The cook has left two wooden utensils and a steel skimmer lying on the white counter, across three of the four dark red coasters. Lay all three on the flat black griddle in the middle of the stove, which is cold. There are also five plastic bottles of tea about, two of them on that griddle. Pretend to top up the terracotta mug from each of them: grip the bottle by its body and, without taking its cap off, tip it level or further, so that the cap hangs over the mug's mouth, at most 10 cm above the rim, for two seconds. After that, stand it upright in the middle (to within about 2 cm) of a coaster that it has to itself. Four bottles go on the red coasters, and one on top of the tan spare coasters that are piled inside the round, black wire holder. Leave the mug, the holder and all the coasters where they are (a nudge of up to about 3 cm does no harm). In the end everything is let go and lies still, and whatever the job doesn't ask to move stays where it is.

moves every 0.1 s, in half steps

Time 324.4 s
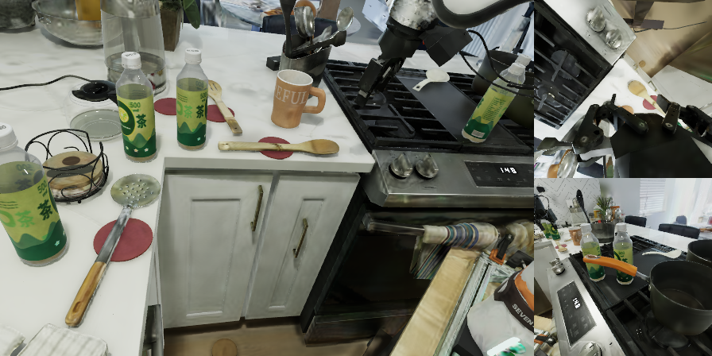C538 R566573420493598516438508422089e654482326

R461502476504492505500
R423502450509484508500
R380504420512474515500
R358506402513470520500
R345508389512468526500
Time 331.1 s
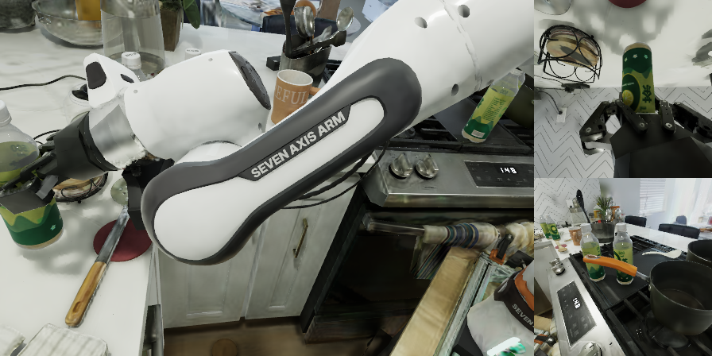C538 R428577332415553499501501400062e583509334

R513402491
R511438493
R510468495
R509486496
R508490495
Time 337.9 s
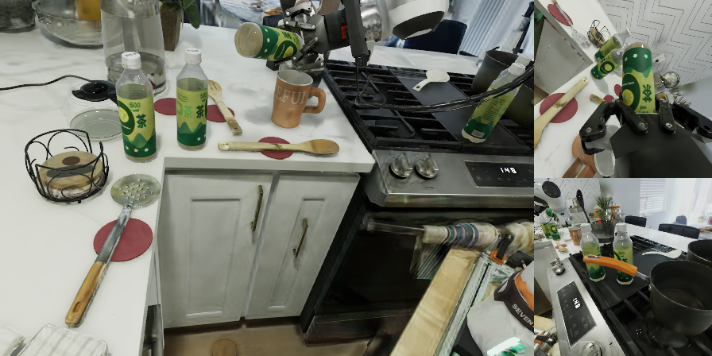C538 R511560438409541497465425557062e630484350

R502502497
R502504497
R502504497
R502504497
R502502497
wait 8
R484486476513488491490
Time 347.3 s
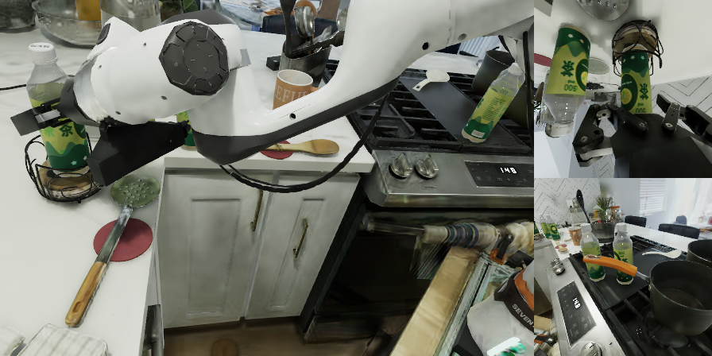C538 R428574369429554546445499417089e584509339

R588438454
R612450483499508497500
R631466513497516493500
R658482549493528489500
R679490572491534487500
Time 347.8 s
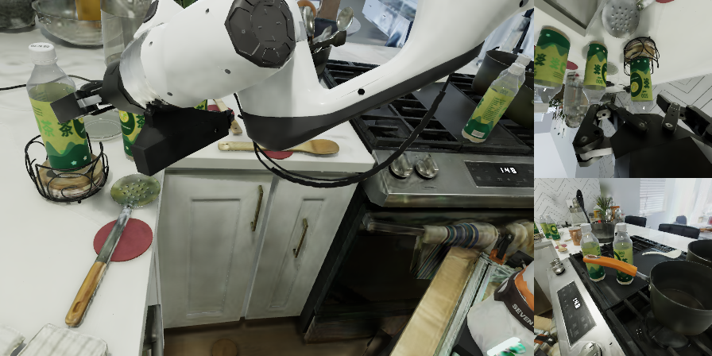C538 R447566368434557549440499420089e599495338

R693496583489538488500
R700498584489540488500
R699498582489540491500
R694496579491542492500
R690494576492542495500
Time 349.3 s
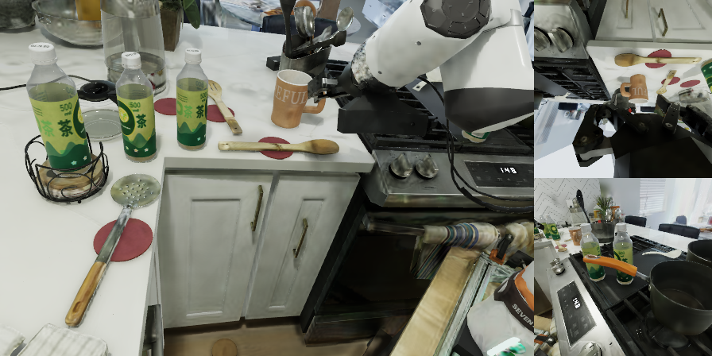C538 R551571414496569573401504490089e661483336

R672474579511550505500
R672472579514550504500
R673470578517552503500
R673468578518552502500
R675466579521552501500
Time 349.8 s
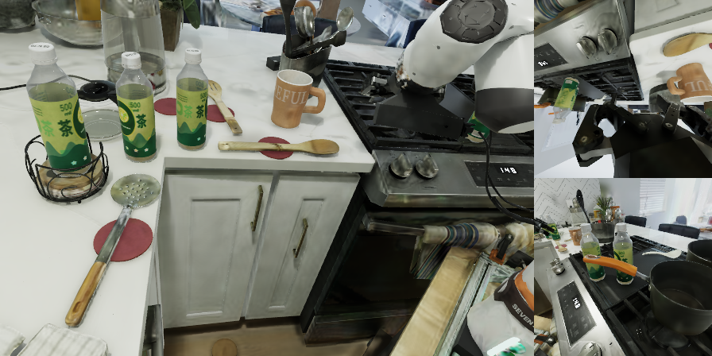C538 R585573425520566572403506523089e672487329

R675464579522552499500
R676462577522552499500
R677460575522552499500
R678458573523552498500
R680456570523552498500
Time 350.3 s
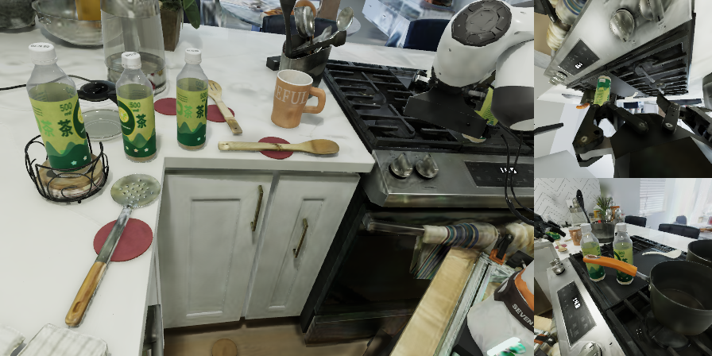C538 R619573436544562565415505553089e676489321

R681456568524550496500
R667454564522546495500
R655454561520544494500
R623456553519536493500
R596454550519528493500
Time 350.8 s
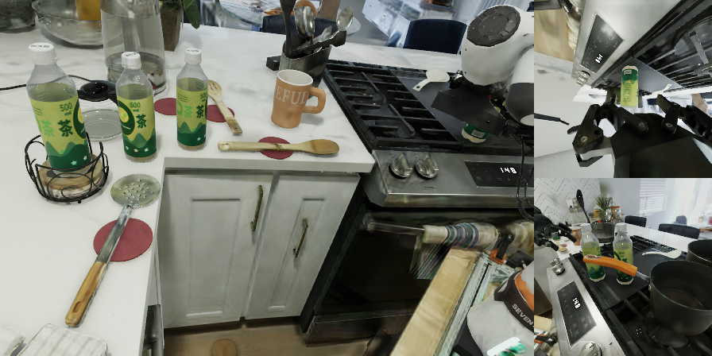C538 R648573441561558554432502573089e675490316

R554454546516518493500
R527454540514510492500
R513454539511506493500
R511454540511506493500
R511454540511506493500
R509454539511506493500
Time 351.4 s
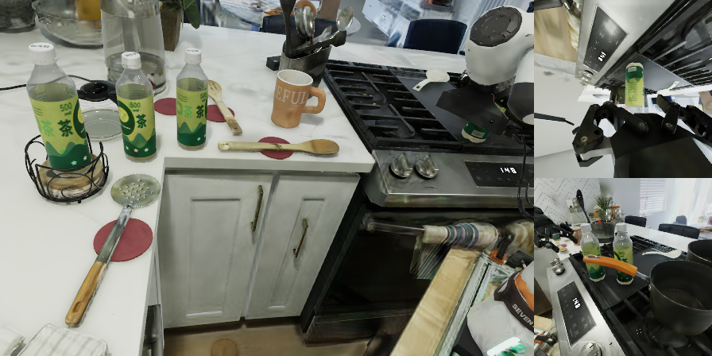C538 R652572442563557553435501576089e674489316

R510456537511506493500
R508462533511506493500
R507472523508504495500
R504484512505502496500
R502494504
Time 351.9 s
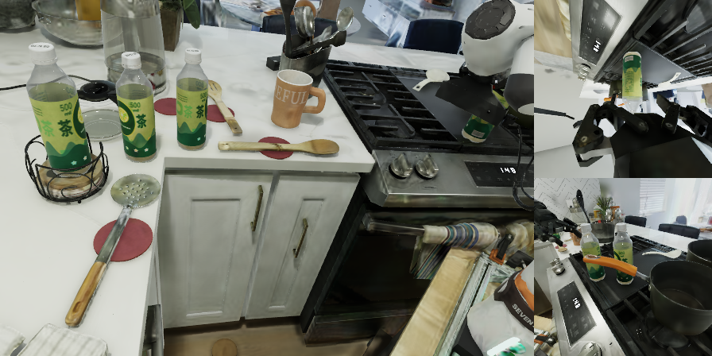C538 R653567447565553554437500577089e671488318

hold
R500500496
R500500496
R500500496
R500500496
R500500496
R500500496
R500502496
R500500496
R500502496
R500502496
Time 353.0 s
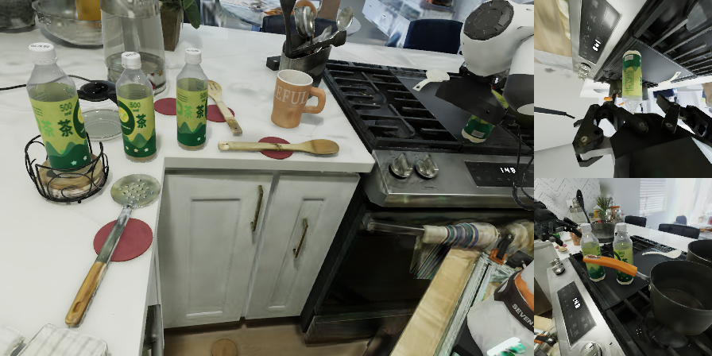C538 R653567447566553554437499578089e671488318

R500502496
hold
hold
hold
hold
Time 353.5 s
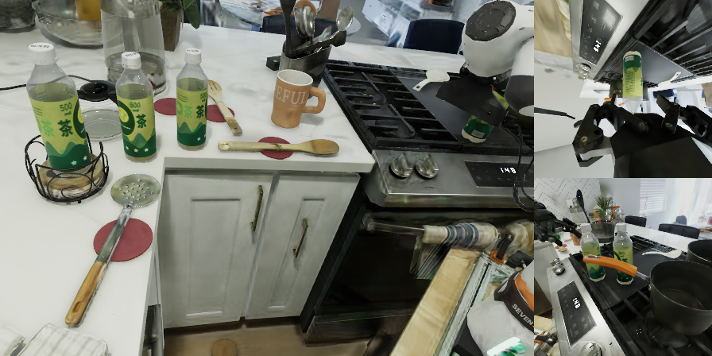C538 R653567447565553554437499577089e671488317

hold
R526520526
R553542552
R573562569
R581576579
R563566570
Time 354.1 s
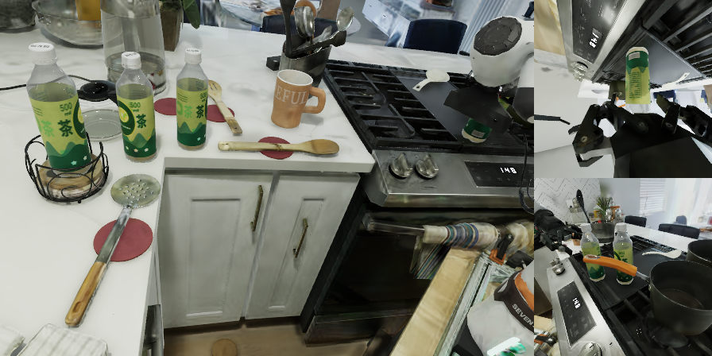C538 R664574453565552555436500577089e669486321

R543552563
R525536554
R516526546
R510516537
R505510529
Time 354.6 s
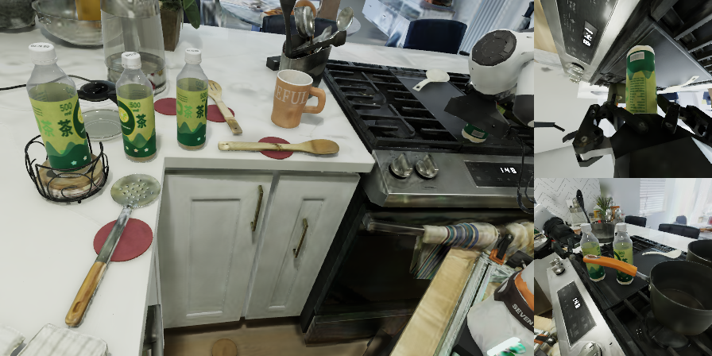C538 R669579458566552554436501577089e664484328

R504508524
R503506521
R502506520501502503460
R501504517501502503460
R500504512500500500460
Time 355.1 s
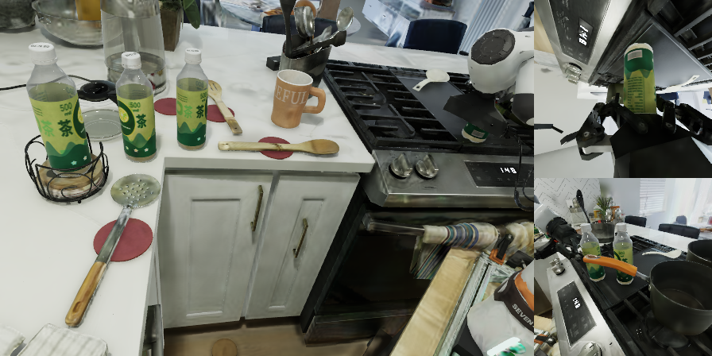C538 R669579461566553554436500577071e663484330

R499504506500500500460
R499502502500500500460
R498502499499500502460
R498504496499500502460
R498504496499500502460
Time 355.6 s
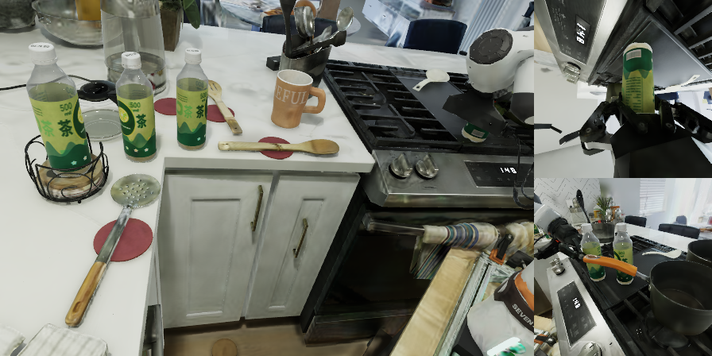C538 R669579462566552554437500577063e662483331

R498504496
R498504496
R498504496
R498504496
R496472495
R493442493
R493410493
R494380494
R503382492
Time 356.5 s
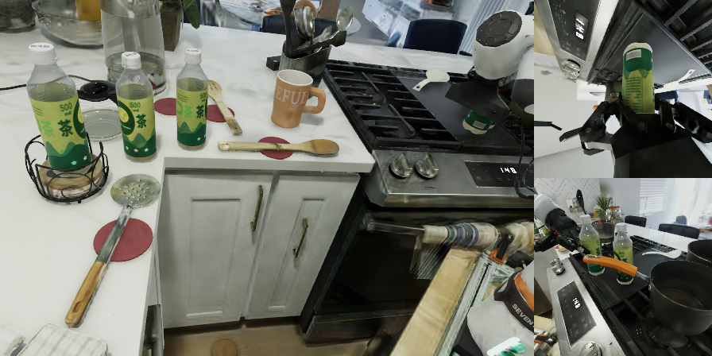C538 R667572462564554554437498577063e664484327

R507396488
R510430485500500493490
R510456485498500492490
R508470486498502492490
R508476486497502493490
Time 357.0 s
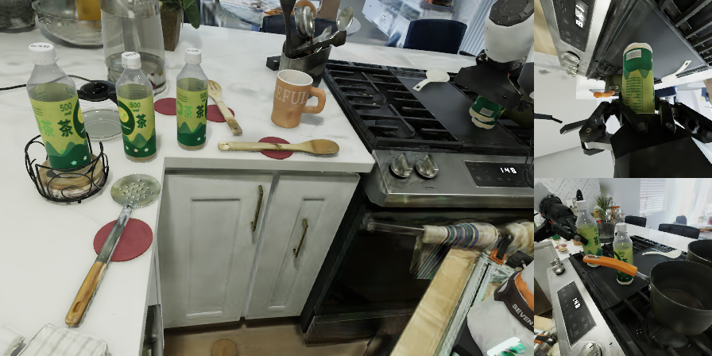C538 R667564462563554555436496577063e668486323

R508476486497502493490
R508476486498502492490
R510476487498502492490
R507478488497500493490
R505484492
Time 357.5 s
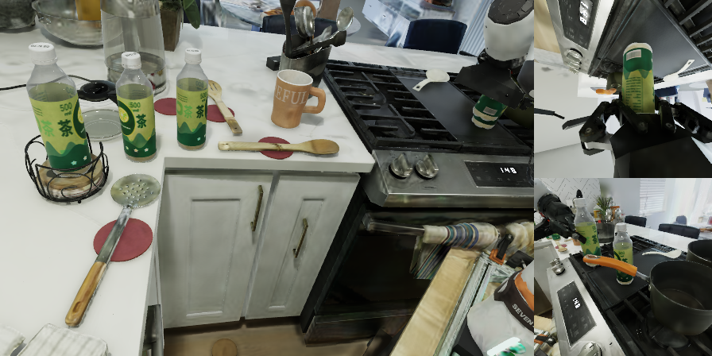C538 R668562461565553554437499577063e668486322

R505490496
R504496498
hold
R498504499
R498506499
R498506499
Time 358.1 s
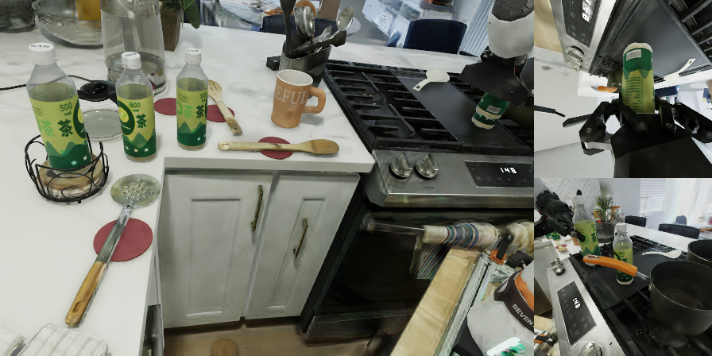C538 R669561461565553554436500577063e668486320

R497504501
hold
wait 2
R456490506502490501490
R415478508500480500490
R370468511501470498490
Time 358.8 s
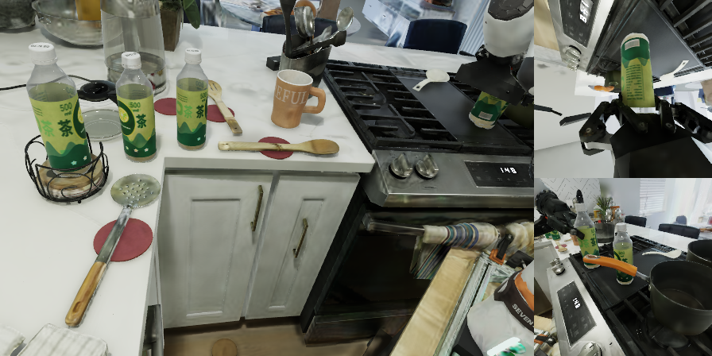C538 R662559461563552557433500574060e668486320

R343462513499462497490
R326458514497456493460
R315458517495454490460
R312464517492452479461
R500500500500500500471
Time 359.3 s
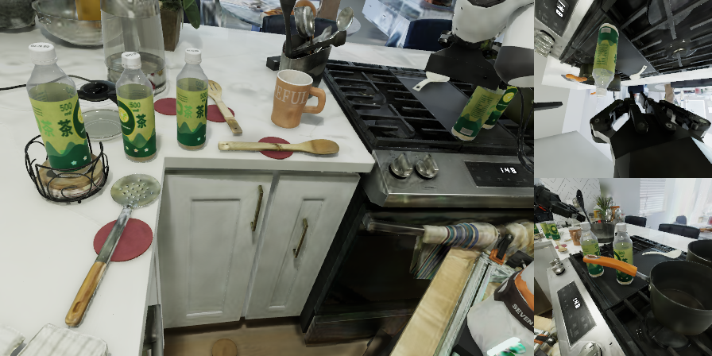C538 R631551462550549572416506554014e667486322

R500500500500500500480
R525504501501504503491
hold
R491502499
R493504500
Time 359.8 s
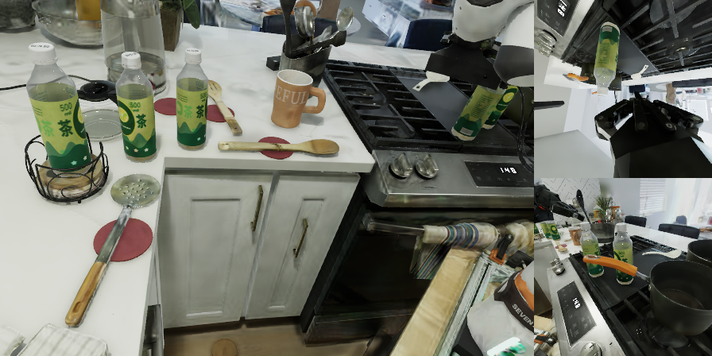C538 R633551462552548571417506556000e666486321

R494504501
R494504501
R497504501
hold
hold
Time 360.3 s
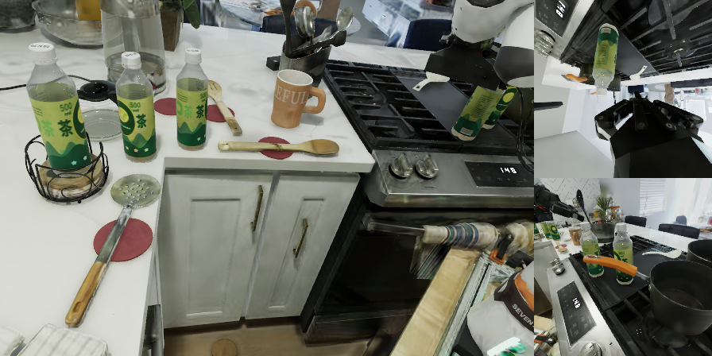C538 R632552461550549571417506555000e667486321

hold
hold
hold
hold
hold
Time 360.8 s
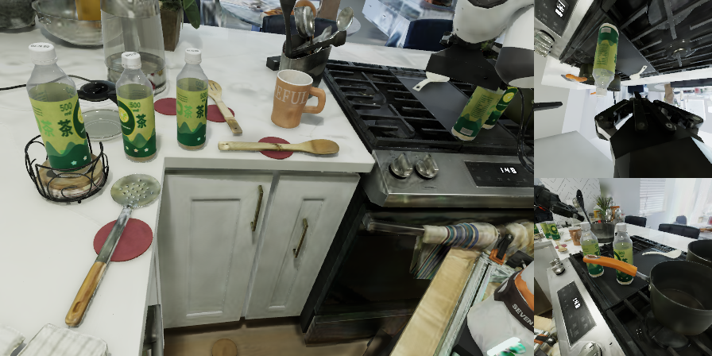C538 R633552462550549571416506555000e667486321

hold
hold
R519524477500512504540
R541548453499522509540
R562570430498532511540
R576582416500540512540
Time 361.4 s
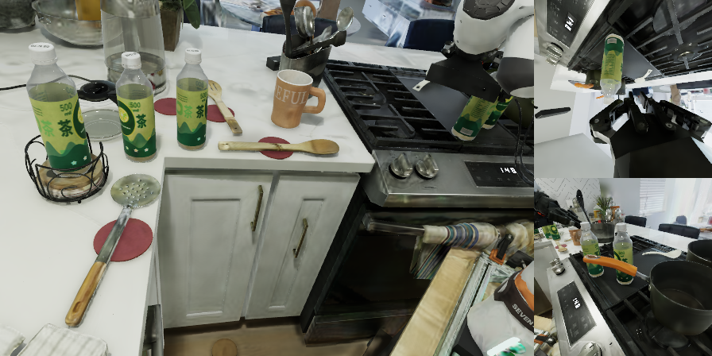C538 R638559457554551567421503561026e668486320

R569568423501536510540
R557554434502532508540
R536526457501522506540
R520506475502514501539
R511496486502510501529
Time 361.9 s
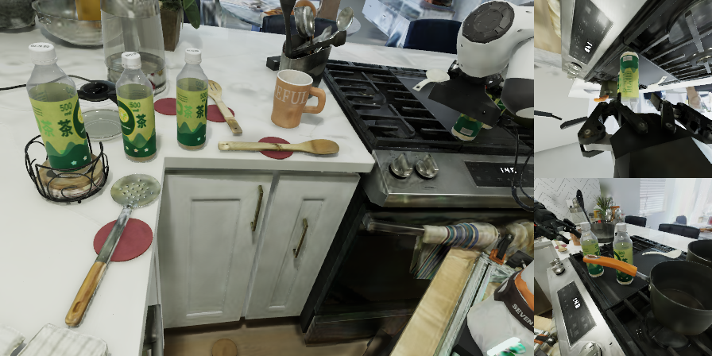C538 R645568449559553560429500570074e669487318

R507492488502508501519
R509494489500508500510
R509494489501508498500
R509496489501508498500
R509496489501508498500
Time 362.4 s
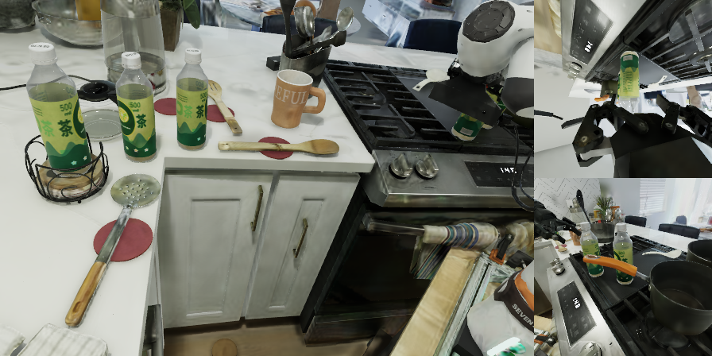C538 R645567448560553560429500571088e669487317

R506498490500508500500
R504498493
hold
hold
hold
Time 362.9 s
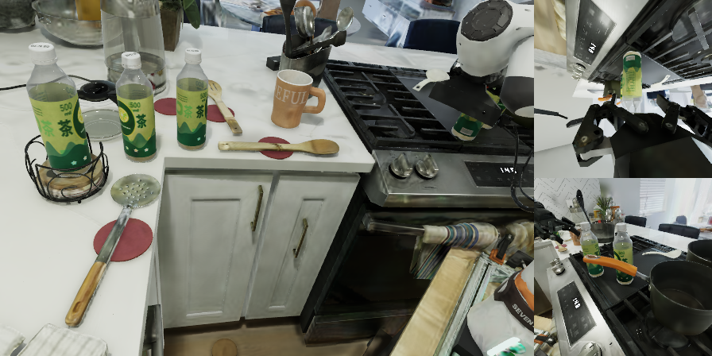C538 R646567447562553558432500573088e668487317

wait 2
R525520528
R549542554
R568560576
R575572587
R559562579
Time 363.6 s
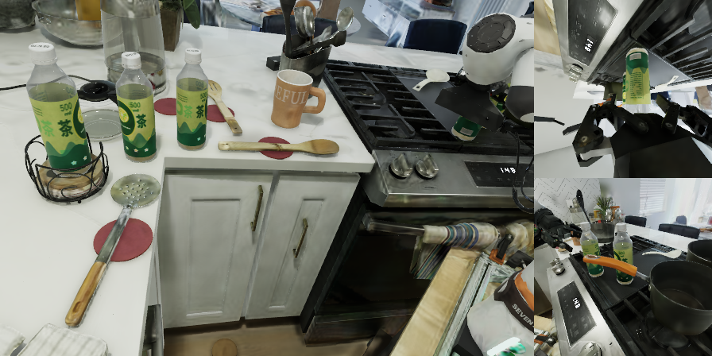C538 R656574454562553557433499574088e665485321

R542550569
R524534555
R515526547
R508516536
R504512528
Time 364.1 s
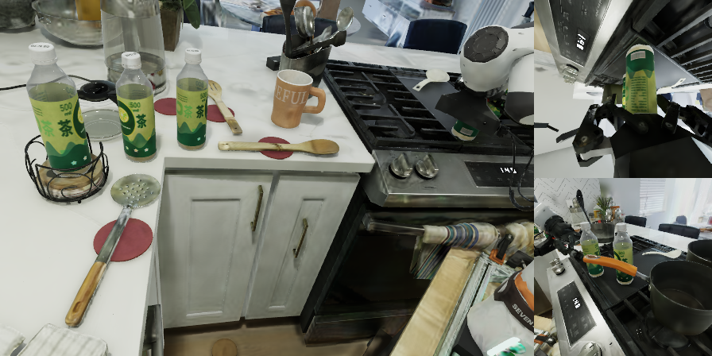C538 R661579460563553556433500574088e660483329

R501508522
R500506519
R498506518502494501460
R498506518502494501460
R500506514500496500460
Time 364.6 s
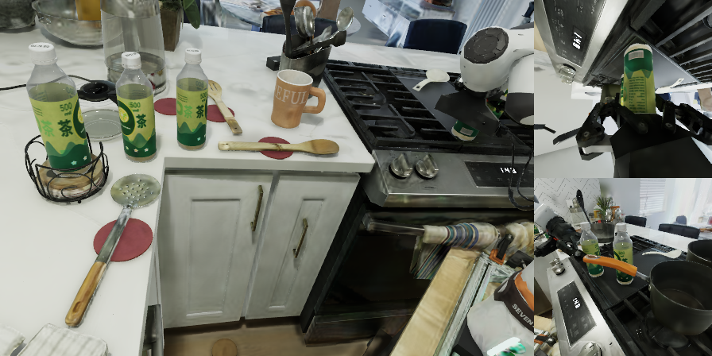C538 R661579461562553558432500573071e659483330

R501504510500498500460
R500502504500498500460
R499502502500498500460
R498502499500500500460
R498502499500500500460
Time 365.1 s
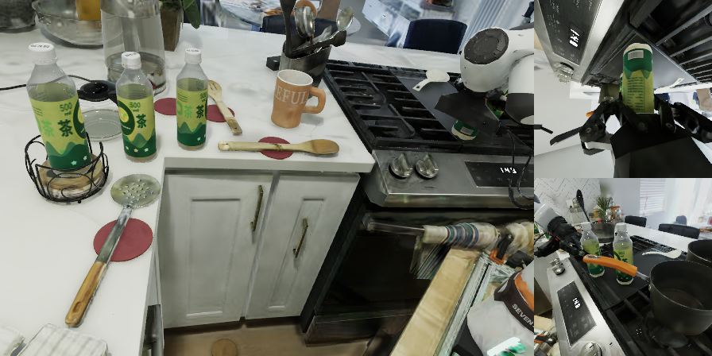C538 R662579463562553558431500573063e659483330

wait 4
R496472495
R494440494
R494408494
R495382492
R501386487
R506402483
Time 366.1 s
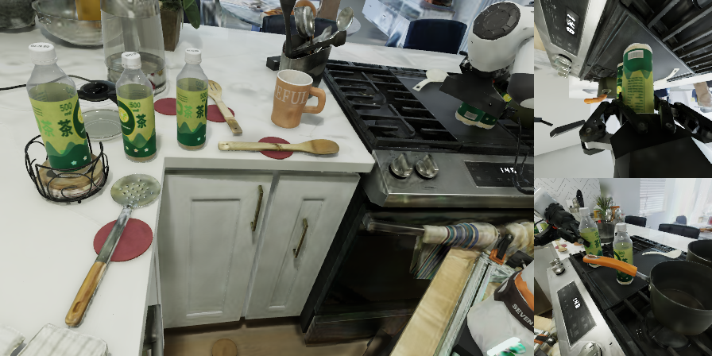C538 R660567464561553559431498573063e662484326

R508436479
R508460479
R507474481496502495490
R506480483496502495490
R504482482495502497490
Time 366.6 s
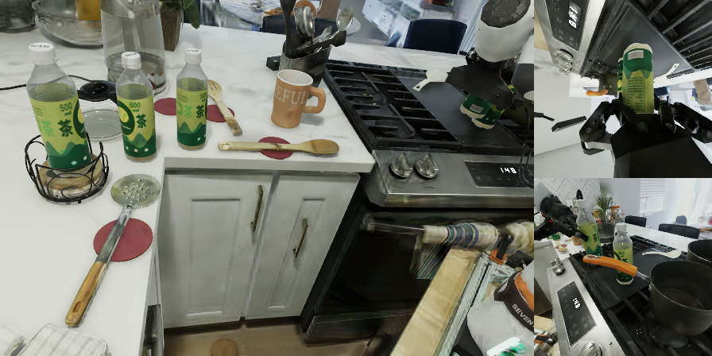C538 R660563463561553559431498573063e664485323

R503482483
R505486489
R504492493
R502498497
R499504497
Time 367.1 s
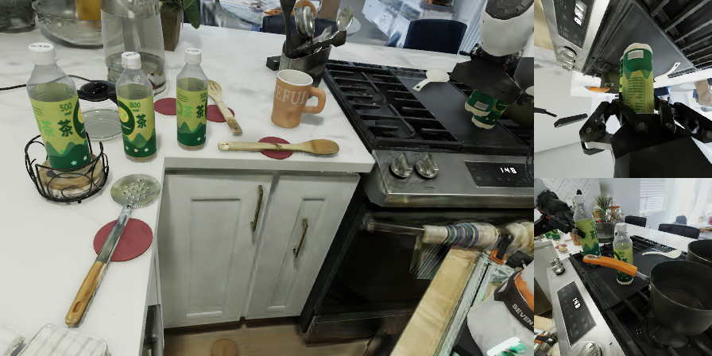C538 R661560462562553558432499573063e665485320

R499506497
R501506498
R500504500
hold
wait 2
R460490503497498501490
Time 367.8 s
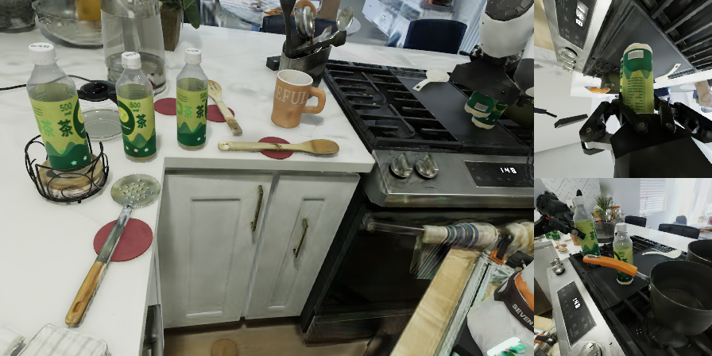C538 R660561462561554558432500573063e665485321

R420478507494496501490
R378464511491494504490
R350454517490492505490
R329450525486490508490
R317450529479490511490
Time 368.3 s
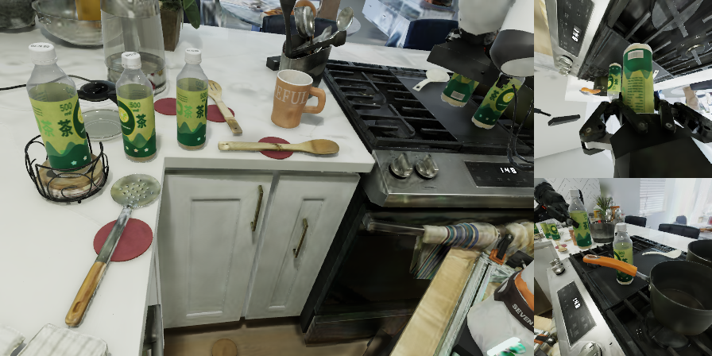C538 R637555460555561558428500569063e662484324

R316454531473490516490
R317456532468490520490
R324460532465490530490
R327464531461488537490
R331470529461484544490
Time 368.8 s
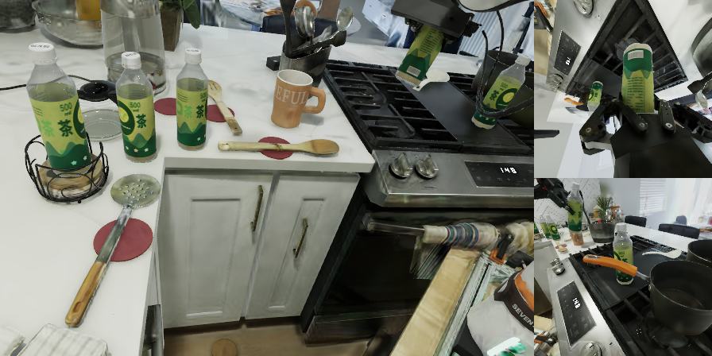C538 R604548460534582546422498563063e654482334

R334474528462482549490
R338480526465480552490
R336486525469478554490
R334496521472476553490
R333506518473476551490
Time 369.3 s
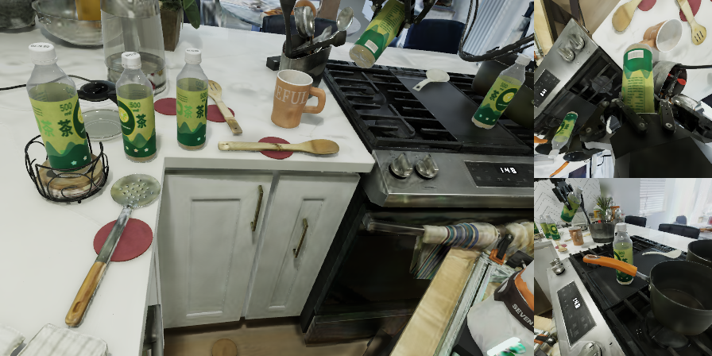C538 R574545459495597525417482553063e646482342

R334520509474478552490
R334530505476478553490
R347540496478482557490
R358544489479486560490
R376544484481492561490
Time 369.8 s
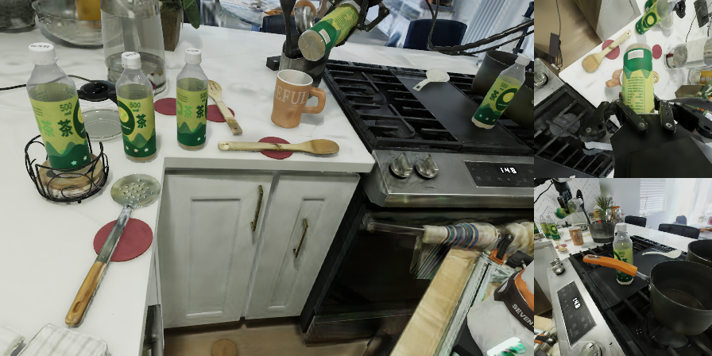C538 R543550453455589504421458546063e638483349

R392544477480496558490
R402542467483500558490
R407538461483504558490
R413536455486508557490
R418534451489512555490
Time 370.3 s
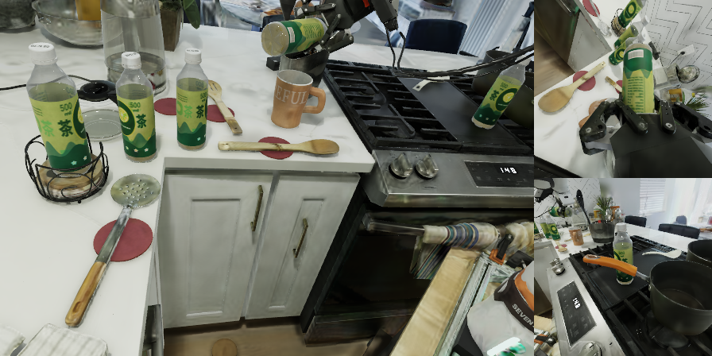C538 R523555444422562492443435551063e634484350

R432530458493514545490
R444528461496514537490
R460524473497512527490
R473520483499512521490
R488518497499510509490
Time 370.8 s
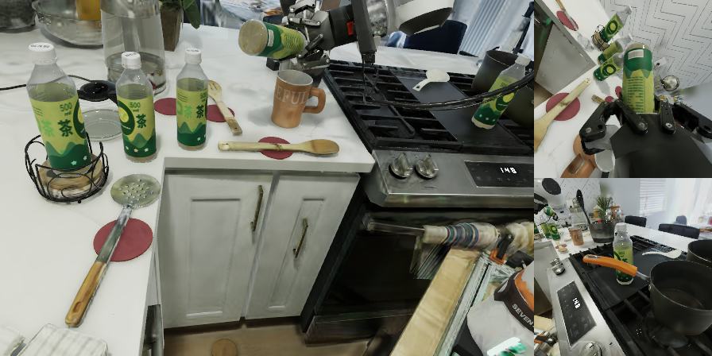C538 R512557436409541494463425555063e633484350

R499516506499508502490
R504514509499506497490
R504514509499506497490
R504514509498506496490
R504514509498506496490
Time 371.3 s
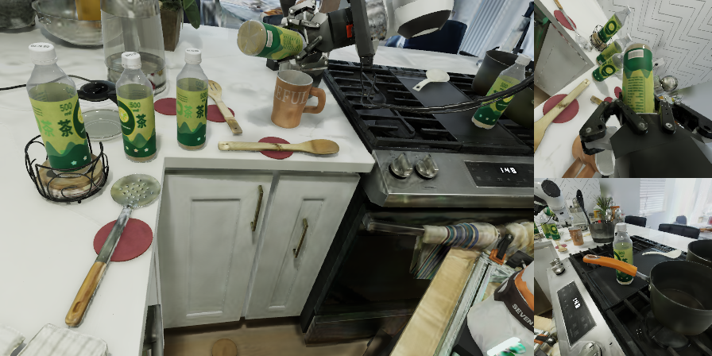C538 R512558436408540495464424555063e633484350

R504514509498506496490
R501512506498504496490
R501510503
R499506502
R500504504
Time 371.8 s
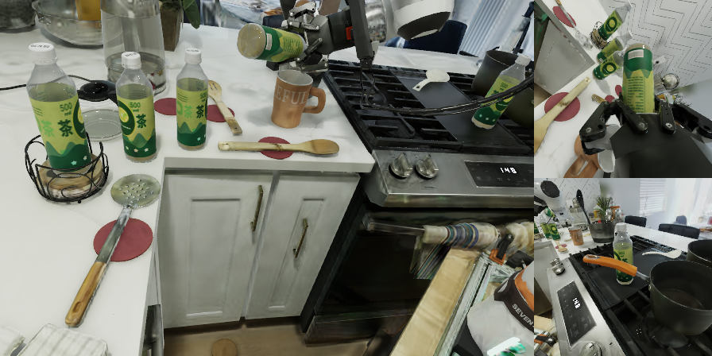C538 R512559436409541497464425555062e633484350

hold
hold
hold
hold
R497498501
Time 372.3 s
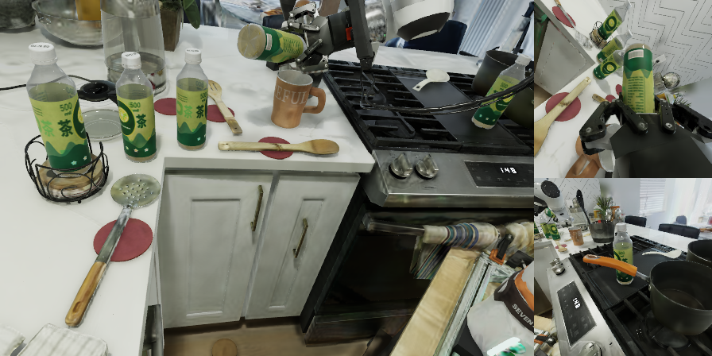C538 R513560437409541497464426556062e632484350

hold
hold
hold
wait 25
R499504494521492492490
R496510488543482484490
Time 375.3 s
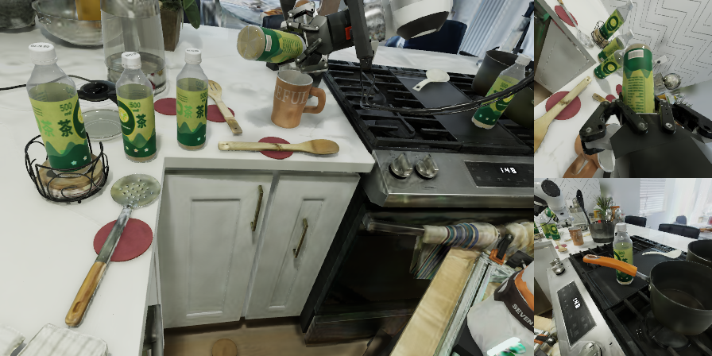C538 R513560436410543496461424552062e632484350

R489514484566472477490
R484516481580466474490
R477518483591458472490
R474518489599452470490
R464518508602450469490
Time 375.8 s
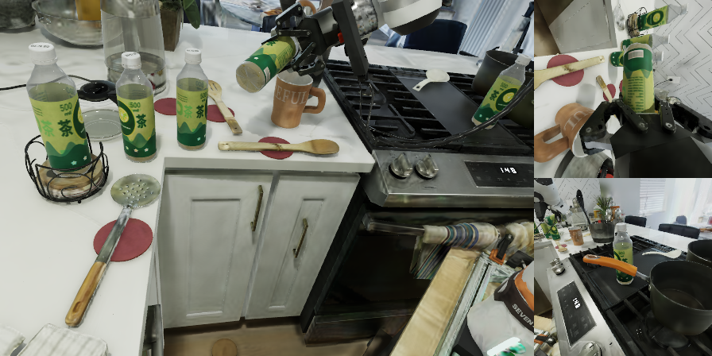C538 R510564434420560500440420500062e630484349

R454518525602450469490
R434522546599452470490
R415526560599454470490
R384530569594454474490
R360532573592454477490
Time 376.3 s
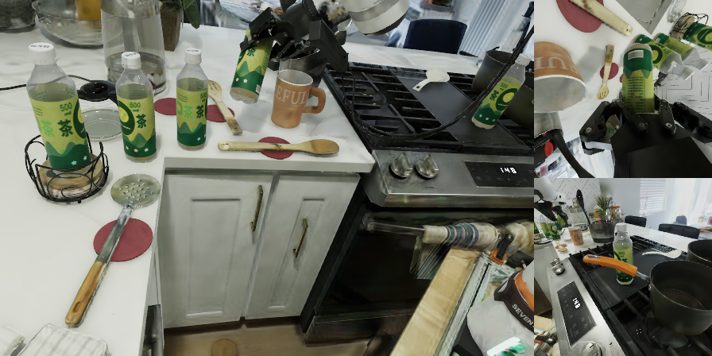C538 R498566440430569516437450440062e619488351

R334532569585456485490
R320532565579458490490
R315530559569458498490
R319528556562458506490
R343526555551462513490
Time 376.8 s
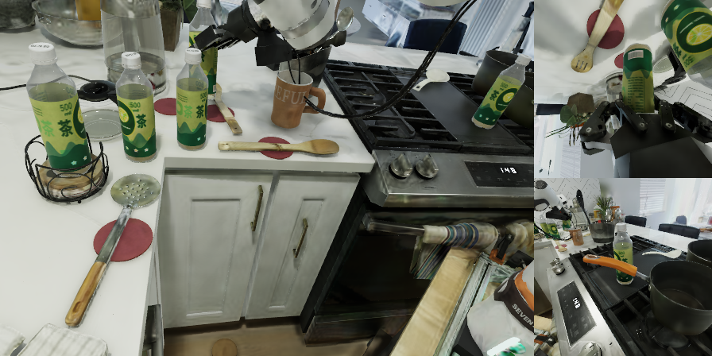C538 R467571446427564524457485411062e597501359

R365524555544466516490
R396528550534474517490
R417530542528480515490
R442538532520488513490
R464544524515494510490
